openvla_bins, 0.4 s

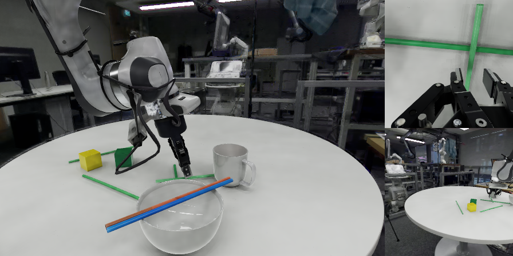R -17 114 605, 27 90 33, -24 -27 93, 34. Camera 317, -2 -96 -28

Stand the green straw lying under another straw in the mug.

130 135 130 128 128 128 100
